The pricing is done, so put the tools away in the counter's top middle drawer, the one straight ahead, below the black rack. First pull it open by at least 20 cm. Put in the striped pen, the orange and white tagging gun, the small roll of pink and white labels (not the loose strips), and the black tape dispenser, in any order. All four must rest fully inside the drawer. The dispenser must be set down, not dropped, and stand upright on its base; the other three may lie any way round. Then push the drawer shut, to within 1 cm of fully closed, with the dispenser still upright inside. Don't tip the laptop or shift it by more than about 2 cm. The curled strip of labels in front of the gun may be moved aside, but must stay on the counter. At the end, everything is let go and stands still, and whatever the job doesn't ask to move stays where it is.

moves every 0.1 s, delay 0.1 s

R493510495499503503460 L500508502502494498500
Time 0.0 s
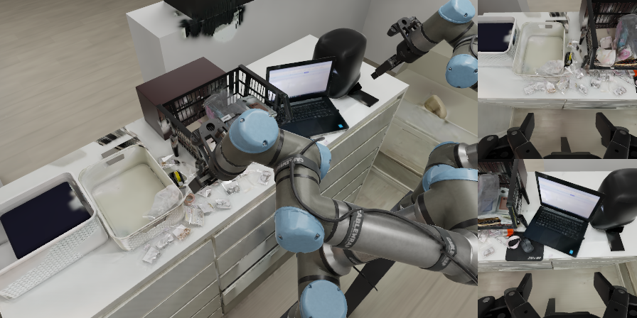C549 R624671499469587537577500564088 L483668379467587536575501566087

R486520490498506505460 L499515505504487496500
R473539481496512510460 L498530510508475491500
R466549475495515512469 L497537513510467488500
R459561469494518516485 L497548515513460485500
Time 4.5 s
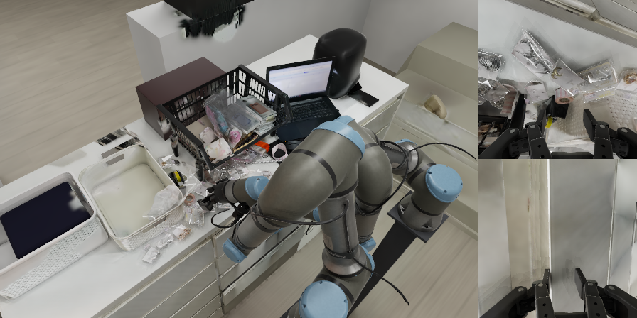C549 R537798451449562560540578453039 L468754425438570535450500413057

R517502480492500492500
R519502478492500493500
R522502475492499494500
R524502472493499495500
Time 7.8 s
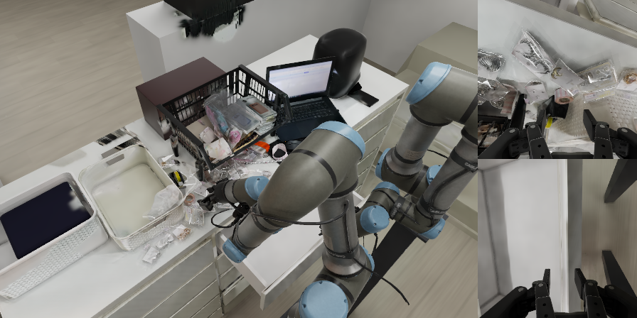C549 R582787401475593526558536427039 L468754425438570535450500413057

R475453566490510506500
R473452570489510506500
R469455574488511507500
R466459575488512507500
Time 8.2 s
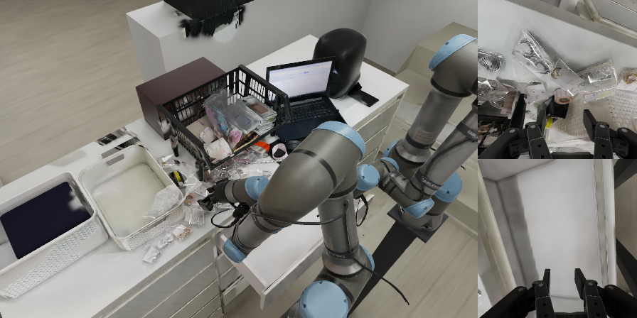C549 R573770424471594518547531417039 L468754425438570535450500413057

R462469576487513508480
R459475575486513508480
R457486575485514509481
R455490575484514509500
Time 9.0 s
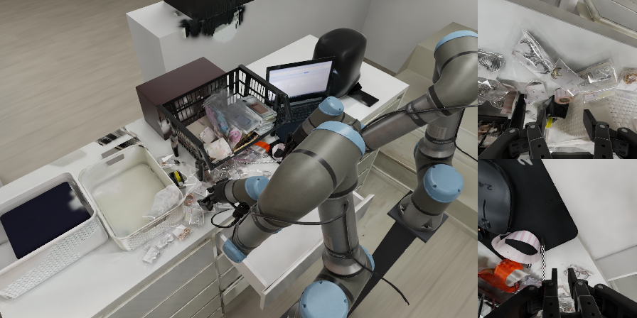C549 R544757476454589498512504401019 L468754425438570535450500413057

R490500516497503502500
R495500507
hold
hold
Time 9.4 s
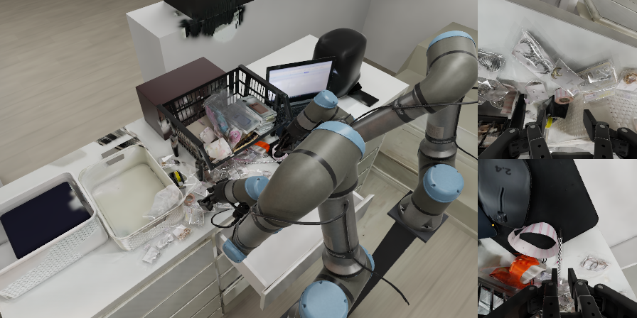C549 R540757483452587496508500400019 L468754425438570535450500413057

hold
R493511500
R486521499
R480530499
R480530498
R485525499
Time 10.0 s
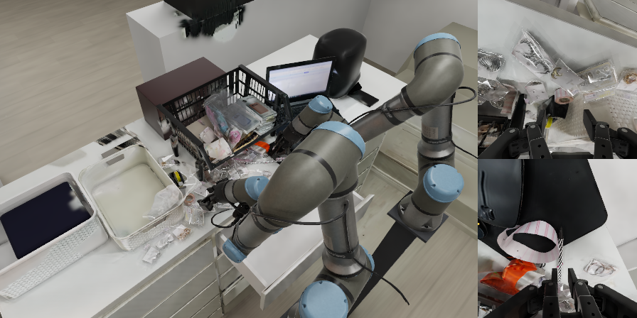C549 R536764482452587496508500400019 L468754425438570535450500413057

R490518499
R494511500
R494510500
R496506500
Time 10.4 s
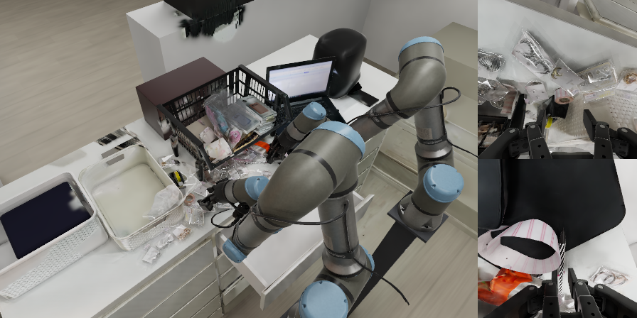C549 R532770482452587496508500400019 L468754425438570535450500413057

R498504500
R499500500500499500482
R499500500500499500482
R499500500500499500484
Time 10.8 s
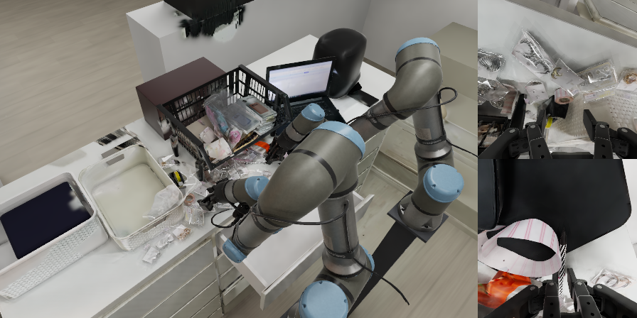C549 R531772482452587496508500400012 L468754425438570535450500413057

R500500500500500500495
R500500500500500500495
R500500500500500500495
R505499495
R510498489
R517494482
R520489479
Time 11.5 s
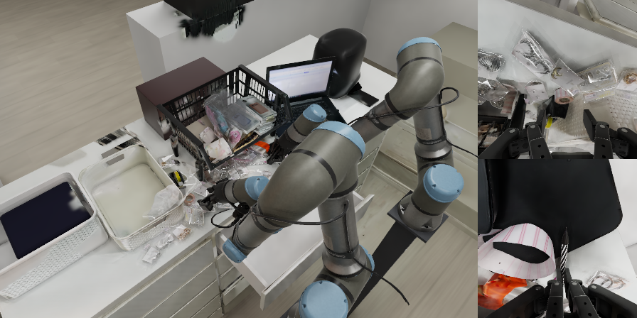C549 R534771480452588496509500400006 L468754425438570535450500413057

R524480476500499500495
R526474474500497500495
R533478461500489500495
R538486449500481500495
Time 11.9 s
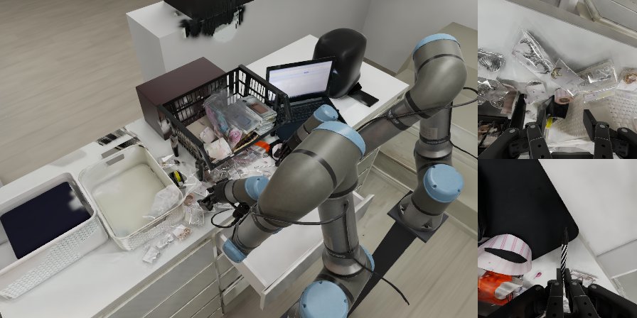C549 R542765471452588494511500401006 L468754425438570535450500413057

R543495438500475500495
R544497436500473500495
R545502435500472500495
R544505435500472500495
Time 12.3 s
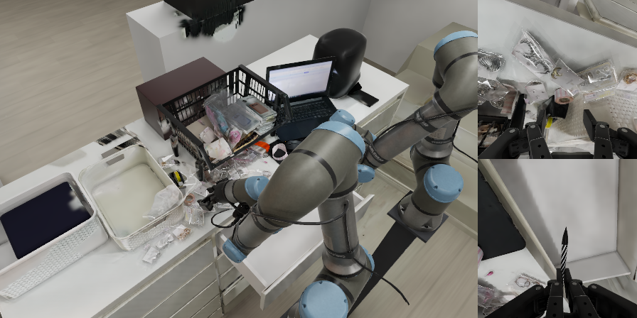C549 R557762449456588481540500408006 L468754425438570535450500413057

R538518445500475500495
R532528453500478500495
R522548469500483500495
R517559476500486500495
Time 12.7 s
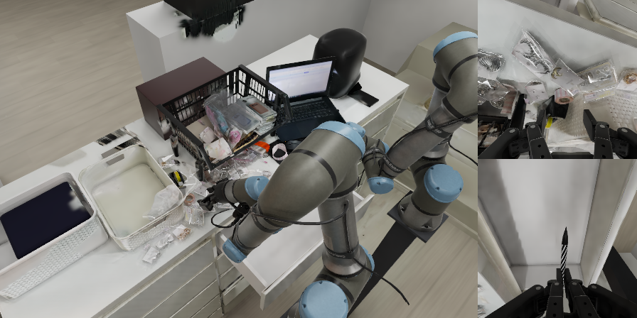C549 R570769430464588468566500425006 L468754425438570535450500413057

R509573489500491500495
R505576494500493500495
R502578499500495500495
R501575500500495500495
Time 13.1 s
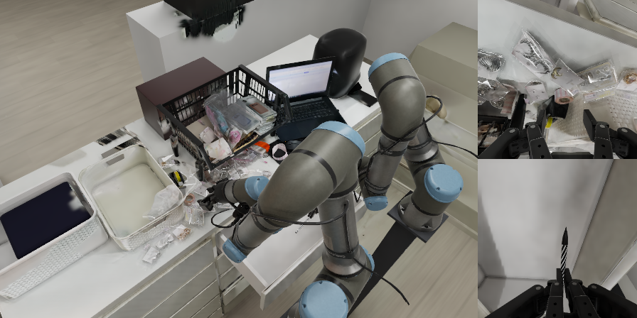C549 R573795426467587464574500433006 L468754425438570535450500413057

R501566500500496500495
R500559500
R501547500
R501541500
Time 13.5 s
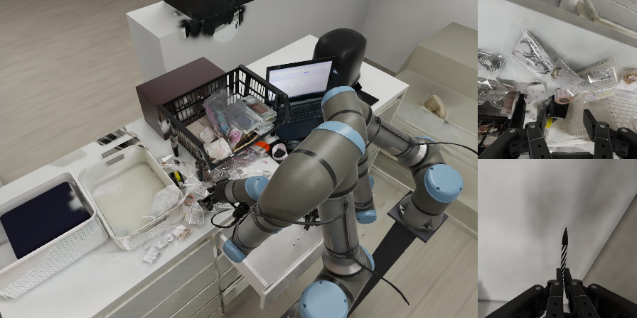C549 R573818426469587463577501436006 L468754425438570535450500413057

R501528500
R500521499
R500513500
R500511500
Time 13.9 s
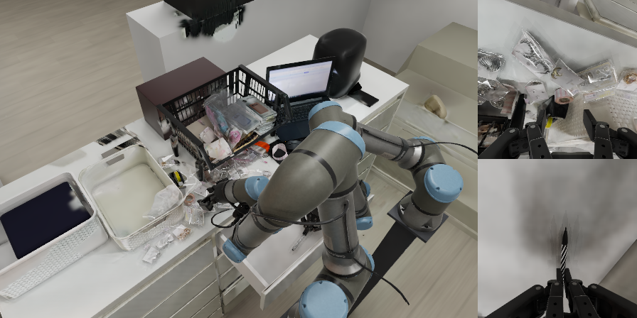C549 R573829426469587463577500436006 L468754425438570535450500413057

R500506500
R500503499
R500501499499500500517
R500501499499500500517
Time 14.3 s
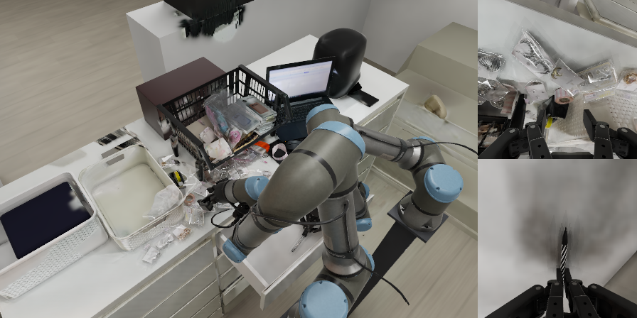C549 R573831426469587463577500436006 L468754425438570535450500413057

R500500500500500500517
hold
hold
hold
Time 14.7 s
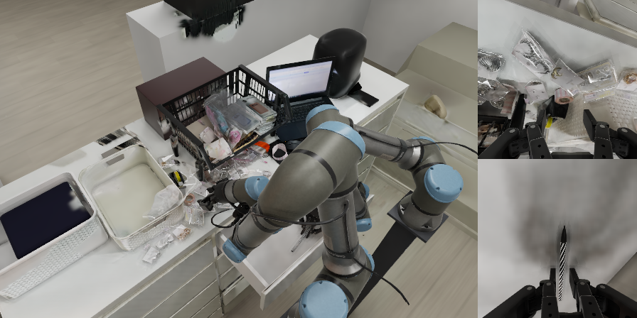C549 R573831426469588463577500436023 L468754425438570535450500413057

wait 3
R500487500
R500475500
R500450501500501500500
R500436502500502500500
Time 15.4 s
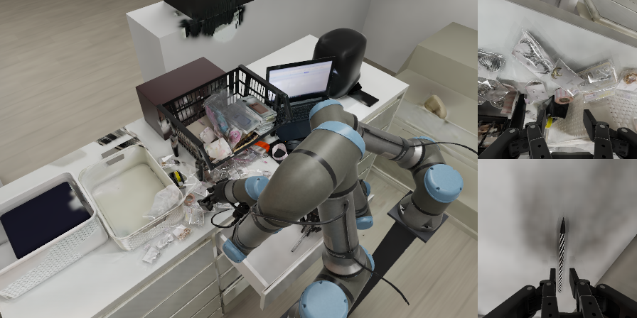C549 R573825426469587463577500436023 L468754425438570535450500413057

R498420506499508502500
R496416509499514504500
R494412513499519505500
R494411514499519506500
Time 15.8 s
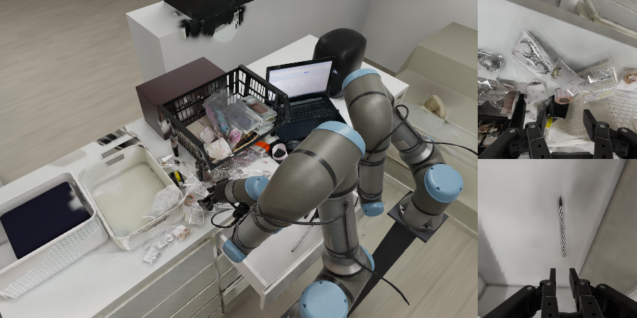C549 R572797428462586466569502428023 L468754425438570535450500413057

R489417522499523506500
R485424529499527507500
R476440542499534507540 L496502502500498500494
R471452550499537507540 L493504504501495501494
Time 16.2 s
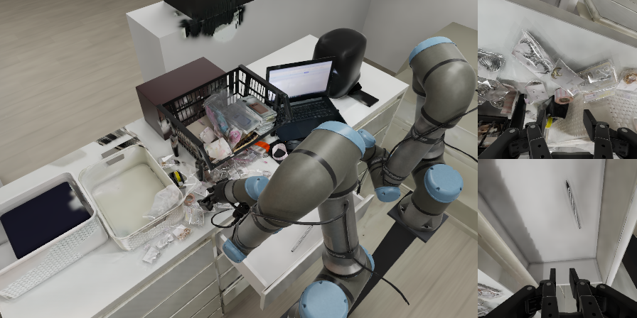C549 R568768437447582479543506410024 L468754425438570535450500413057

R463472562498541507540 L486508507501491502495
R459482568498542508540 L483510509501488503500
R457494573498544508533 L477512512501486504500
R457498573499544507520 L476514513502484504500
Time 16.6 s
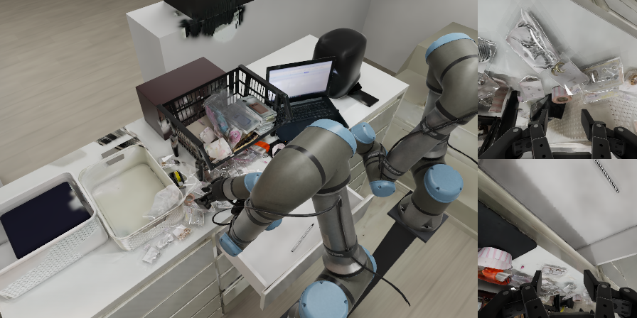C549 R555757459436576508493505400070 L463757427432568529461500408052

R460501569499541506507 L477514512502485504500
R463501563499538505500 L480512510501486503500
R473501547499528504500 L485509507500491502500
R480500534499520503500 L489507505500493502500
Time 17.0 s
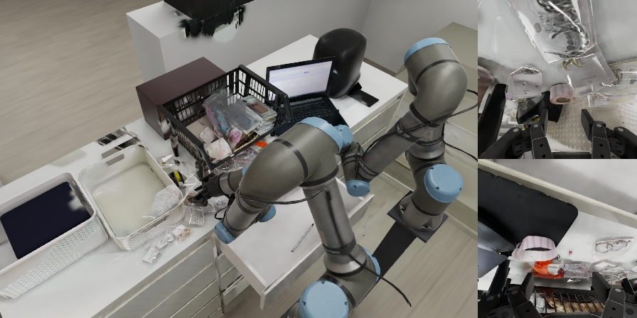C549 R541756483442572539445502416083 L455761431425564517478500403052

R491501516500509502500 L495505502500497501500
R496501506500504501500 L498502501
hold
R500502499
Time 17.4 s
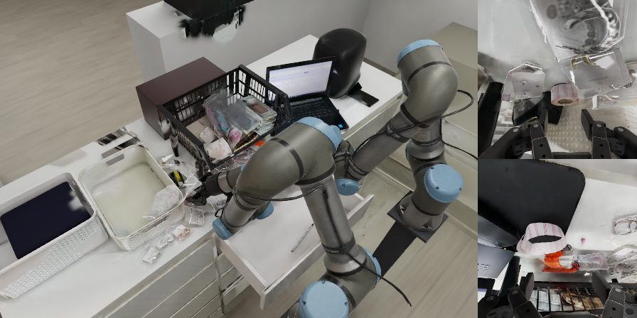C549 R538756490446570546435500424083 L453762432423563514482500402052

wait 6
R494507507
R487514514
R481521520
R479522521500499500500
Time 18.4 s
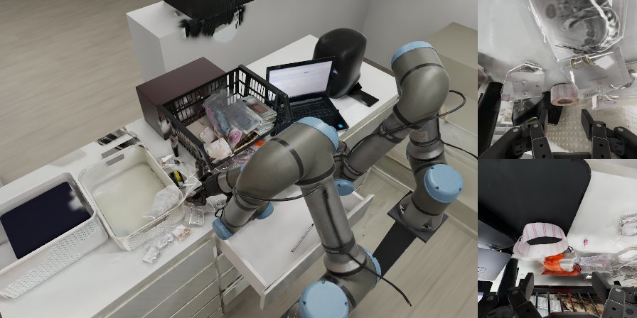C549 R535760492446571546435500424083 L453762432424563514482500402052

R482520517 L497505501
R486517514 L494509501
R490515509 L492513501
R490515509 L492513501
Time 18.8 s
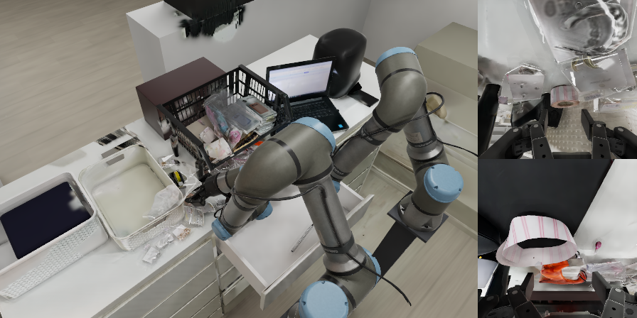C549 R528767498446571545436500423083 L451764432424563514482500402052

R491512507 L494511501
R492510507 L495509501
R496505504 L498506501
R499503502 L499505501
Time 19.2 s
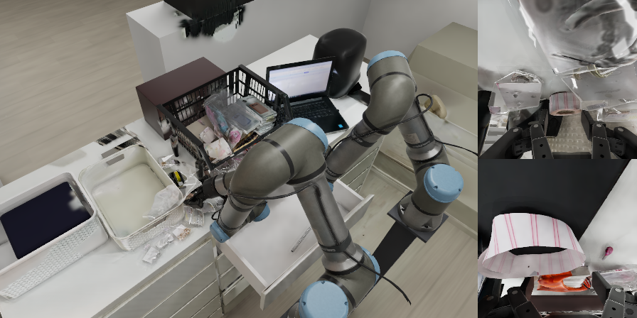C549 R525771501446571545436500423083 L449767433423563514482500402052

R500500501500500500460 L500503500500500500460
R500500501500500500460 L500502500500500500460
R501500500500500500460 L500501500500500499460
R501500500500500500460 L501501500500500499460
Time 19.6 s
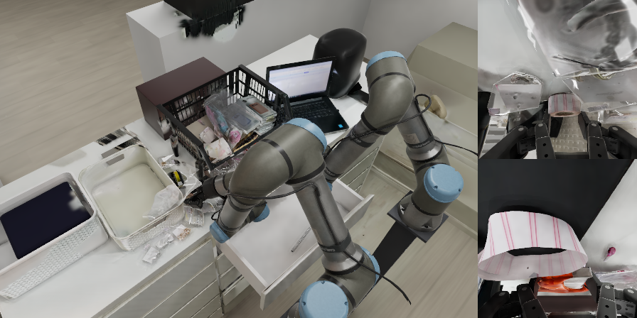C549 R525771501446571546436500423069 L449767433423563514482500402043

R501500500500500500460 L501501500500500500460
R500500500500500499460 L501501500500500500460
hold
hold
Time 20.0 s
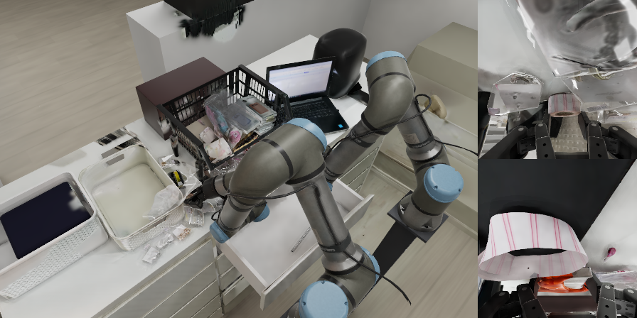C549 R525771501446571546436500423069 L449767433423563514482500402043

hold
hold
L502497501500504500490
L504494502500508500490
L506490502500513500490
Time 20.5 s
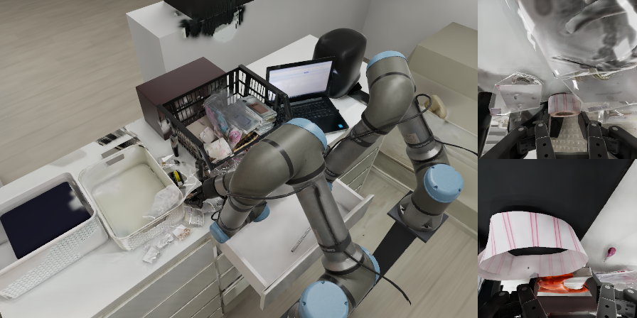C549 R525771501446571545436500423069 L450767433424563516479500402043

L506487502500514500490
L510483500500513500490
L514480499500510501490
L522479492500502501490
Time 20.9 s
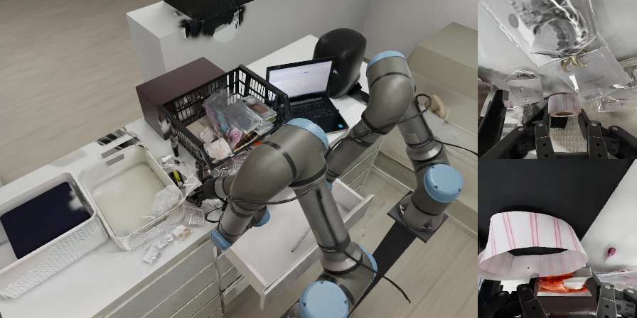C549 R525771501446571545436500423069 L453763433428564528464500407043

L528480487500495501490
L533487480500484500490
L534493477501478500490
L539498471501469500490
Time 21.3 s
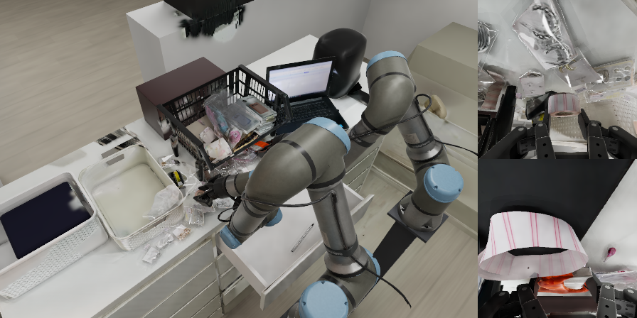C549 R525771501446571545436500423069 L463757428426563521472500404043

L544498467500465501490
L546498465500460501490
L543499466500460501490
L528499478501473501490
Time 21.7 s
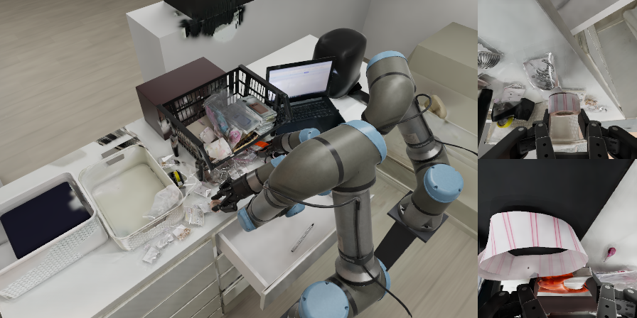C549 R525771501446571545436500423069 L479757416424563486517499401043

L526500480501475501490
L517500487501484500490
L526500480501474501490
L517500486500483500490
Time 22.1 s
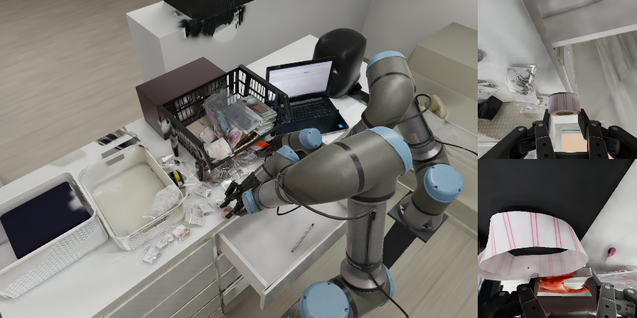C549 R525771501446571545436500423069 L488758408431563464546499411043

L527500479500473501490
L533502474500468500490
L543503467501458501490
L543505467501458501490
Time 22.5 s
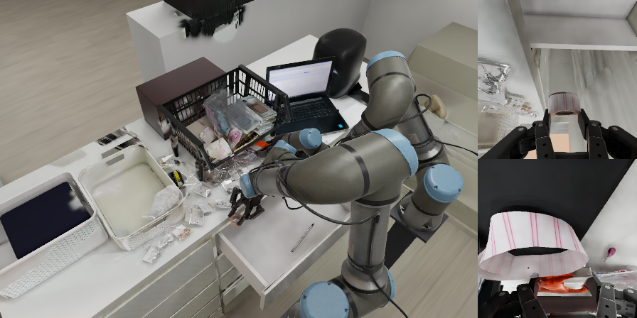C549 R525771501446571545436500423069 L499759400449563442575499433043

L538513470500464501490
L534521474500469501490
L526541480500480500490
L521556484500488500490
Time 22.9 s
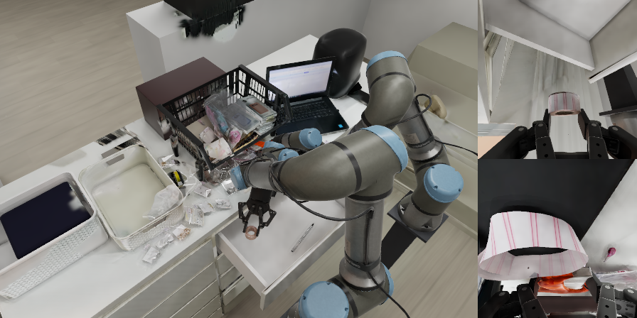C549 R525771501446571545436500423069 L513764389478563426596500471043

L511571491500501500490
L504576496500509500490
L499579500500514500490
L498578500500514500490
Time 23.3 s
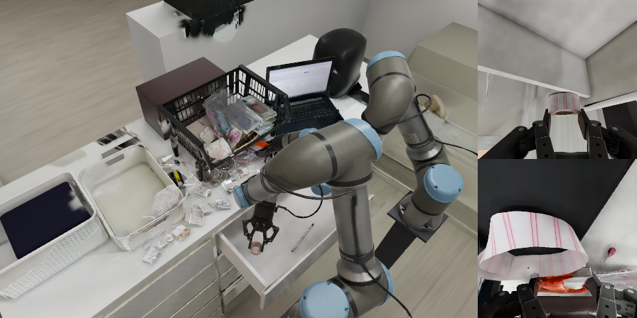C549 R525771501446571545436500423069 L516789386477563426596500471043

L500569500500511500490
L502560500500507500490
L504549500499503500490
L504543500
